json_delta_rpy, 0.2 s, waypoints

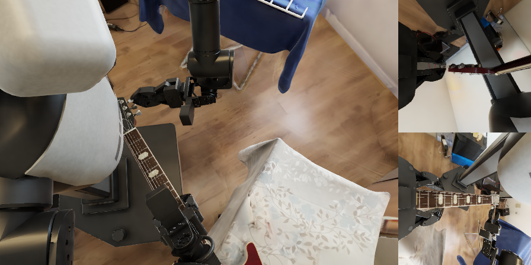R 176 -176 28, -21 45 -87, 90 44 1, 51. L 77 179 -62, -97 8 -23, -18 40 90, 7. Camera 241 -220 749, 4 30 -95, 99 -13 0

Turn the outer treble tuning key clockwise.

{"right": {"position": {"x": 0.0, "y": -0.1, "z": 0.0}, "grip": 0.11}, "left": {"rotation": {"roll": -0.2, "pitch": -0.1, "yaw": 0.0}, "grip": 0.00}}
